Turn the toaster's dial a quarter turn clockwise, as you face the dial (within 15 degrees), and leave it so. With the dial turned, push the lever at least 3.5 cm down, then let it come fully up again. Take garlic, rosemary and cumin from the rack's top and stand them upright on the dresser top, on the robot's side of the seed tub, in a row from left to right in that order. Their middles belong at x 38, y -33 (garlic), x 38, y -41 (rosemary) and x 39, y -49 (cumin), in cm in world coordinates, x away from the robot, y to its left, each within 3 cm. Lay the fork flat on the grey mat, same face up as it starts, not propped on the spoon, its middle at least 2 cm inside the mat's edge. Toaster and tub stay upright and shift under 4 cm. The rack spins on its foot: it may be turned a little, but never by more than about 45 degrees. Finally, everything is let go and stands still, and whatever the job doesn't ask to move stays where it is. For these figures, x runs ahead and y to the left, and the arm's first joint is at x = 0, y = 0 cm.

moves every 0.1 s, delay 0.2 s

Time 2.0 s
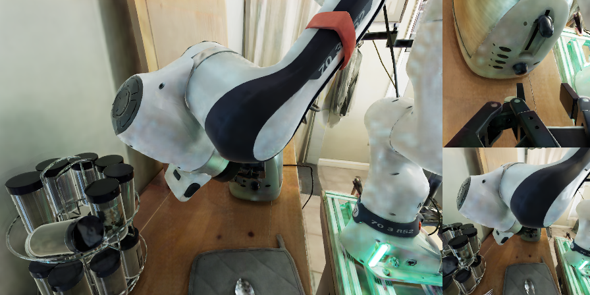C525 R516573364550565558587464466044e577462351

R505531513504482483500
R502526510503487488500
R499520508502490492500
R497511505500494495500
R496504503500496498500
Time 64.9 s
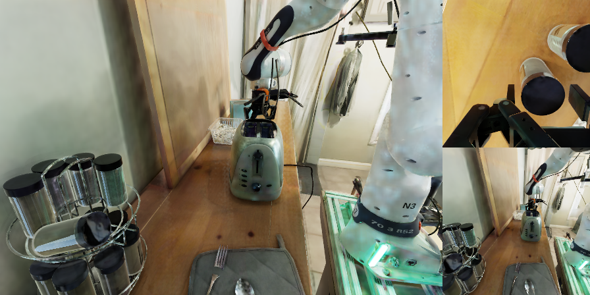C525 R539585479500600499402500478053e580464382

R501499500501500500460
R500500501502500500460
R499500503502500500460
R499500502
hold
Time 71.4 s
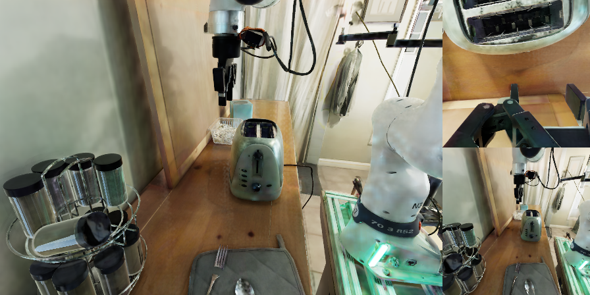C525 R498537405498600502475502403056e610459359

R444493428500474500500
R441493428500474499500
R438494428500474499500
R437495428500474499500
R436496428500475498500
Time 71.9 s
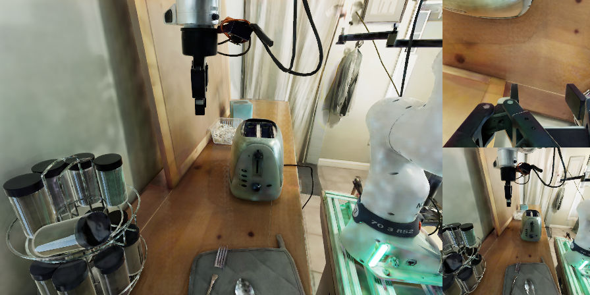C525 R484534378496600502505502400056e605459358

R435496428500475498500
R436499434500480498500
R437501439500484498500
R443505452499491497500
R448506461499495497500
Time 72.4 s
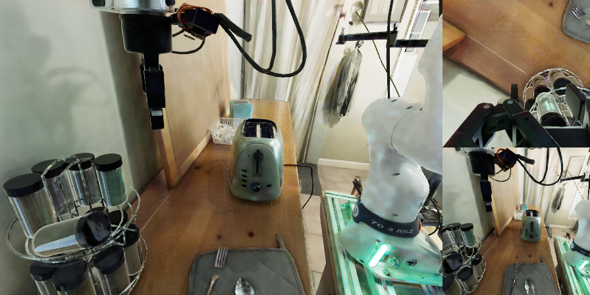C525 R465532349494600502536504407056e590459356

R457506474499499497500
R465505482
R476504489
R483503494
R488502496
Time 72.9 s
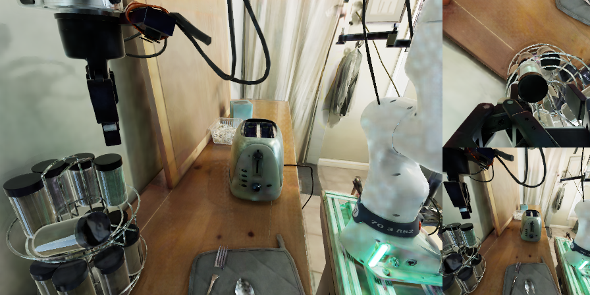C525 R452533337495600501543503410056e575462353

R491502497
R492502497
R492503497
R492503497
R494503498
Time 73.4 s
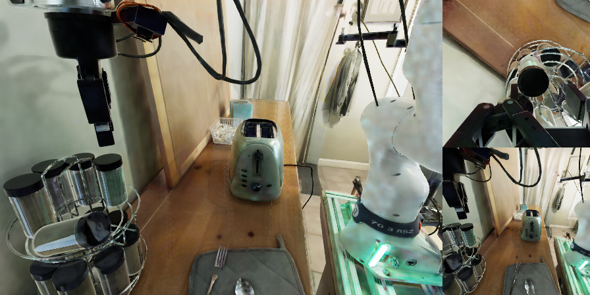C525 R451533336496600501543503410056e573463353

R496502499
hold
hold
R502498501
R502498501
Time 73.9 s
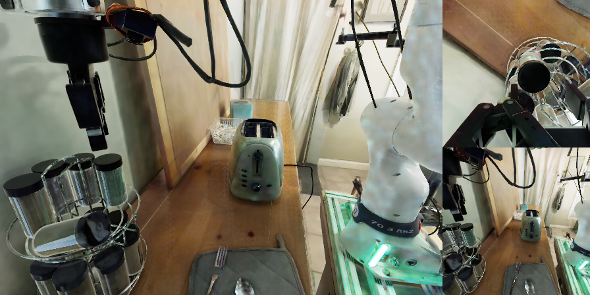C525 R448534335497600501541502409056e570464352

R502499500
R502500500
R502500500
R502500501
R502500501
R502500501
R502500500
R502500500
R502500500
R502500500
R502501500
R502501500
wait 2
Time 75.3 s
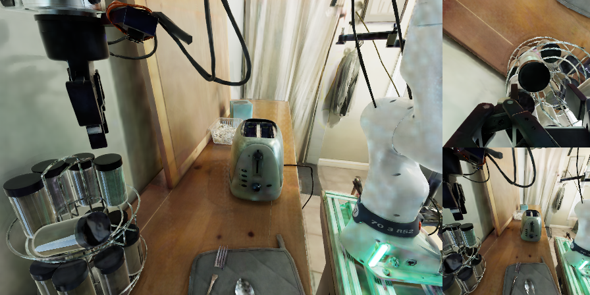C525 R449534336497600501541502409056e570464352

hold
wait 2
R499510502
R498520504
R497528504
R496532505
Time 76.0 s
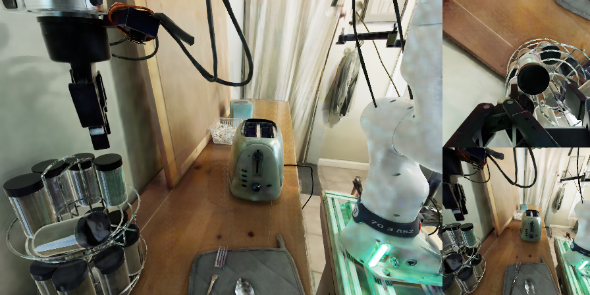C525 R449535336497600501541502409056e570463352

R495530504
R494528503
R493521502
R493515502
R492509502
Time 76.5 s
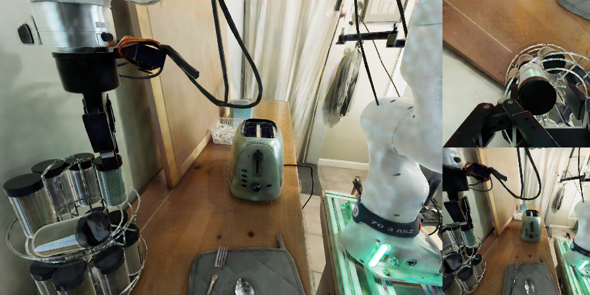C525 R450545336498600501541502409056e570463352

R492505502
R492504502
R492504502
R492503502500499502460
R492503502500499502460
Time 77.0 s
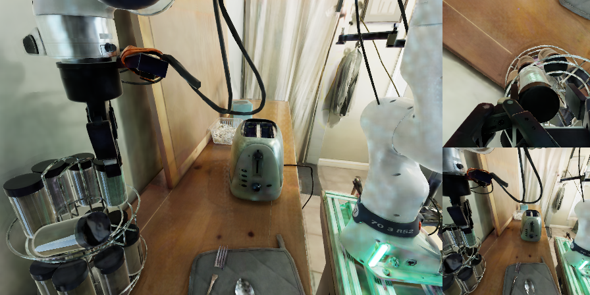C525 R451547336498600501541502409056e570463352

R493503502500499501460
R495503502500499501460
R496503501500499500460
R497503500500499500460
R498503499
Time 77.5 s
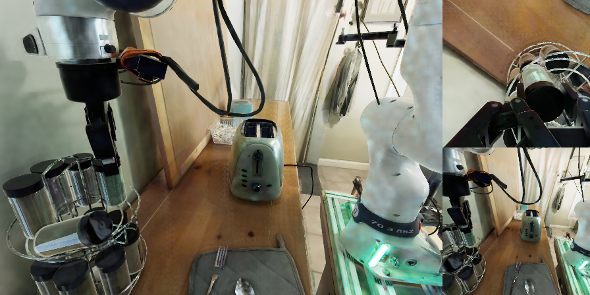C525 R449547337496600501541502409043e570464353

R498503499
R499503499
R499503499
R499503499
R499503499
R499503499
R499503499
R499503499
R499503499
R499503499
R499503499
R499489499
R499476499
R499456499
R501439499
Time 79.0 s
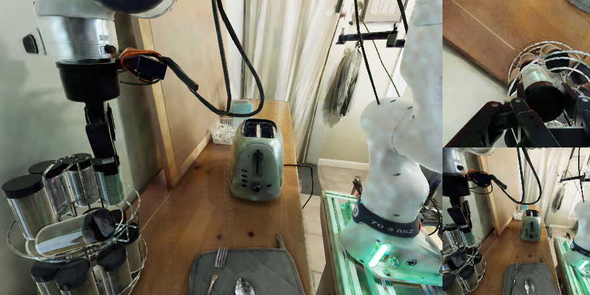C525 R449547337496600501541502409043e570464353

R507427503
R514423507
R535435525500502499490
R553448540500505499490
R565468558500512499490
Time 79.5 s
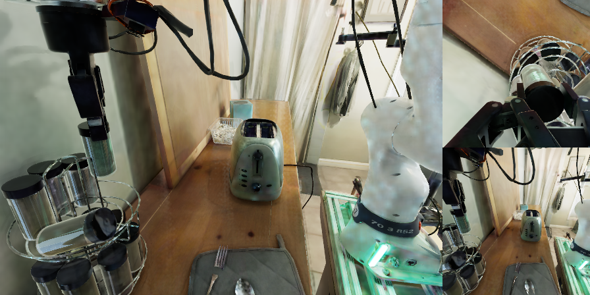C525 R449529338496600501541503409043e572463353

R571482570500519499490
R573494576500525499490
R573501577500530499490
R571503576500532499490
R568504576501533500490
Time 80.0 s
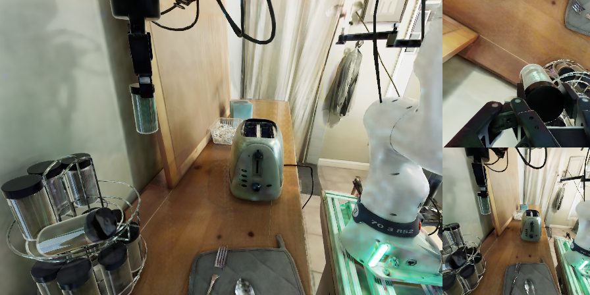C525 R465520361497600501525502403043e587459357

R566504576502534500490
R564504576502534501490
R562503575502534501490
R561503575502533501490
R559503575502533501490
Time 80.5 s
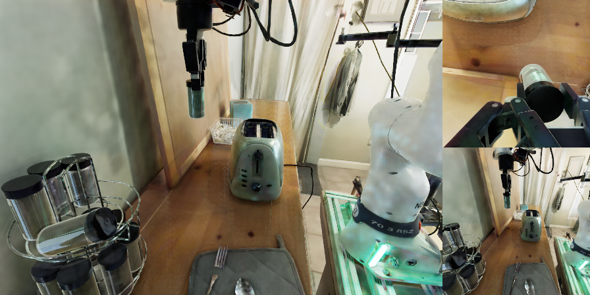C525 R488522394499600501481501402043e603458359

R558504575503533501490
R557504575503534501490
R556504575503533501490
R554506576502532501490
R551508576502530500490
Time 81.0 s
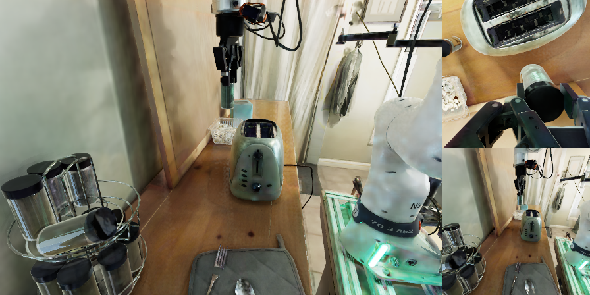C525 R506525421500600502448501415043e610459359

R546512578502528500490
R541516581502525499490
R535521584502522498490
R531523586502520497490
R526525588501516497490
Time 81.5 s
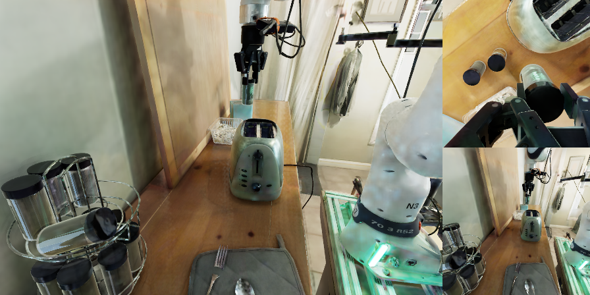C525 R526531453498600502421500439043e607459363

R522527588501514498490
R519528589500512498490
R519528590500511498490
R516538583500510498490
R514548577500508499490
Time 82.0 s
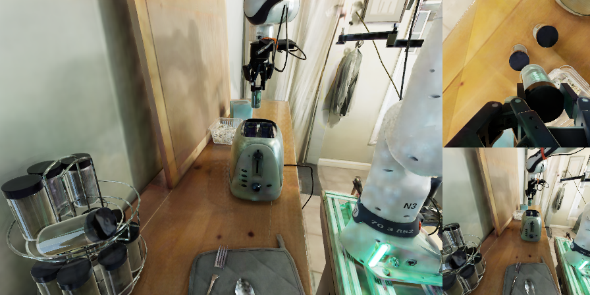C525 R536542481500600503412501453043e593460373

R508562555500506499490
R503570537500503498490
R499566520
R495557509
R495543503
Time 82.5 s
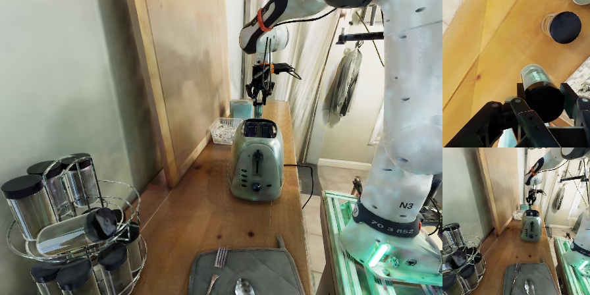C525 R542569503502600503408503461043e575469389

R496531500
R497518499
R498511499500500503490
R497503499500500503490
R497500498
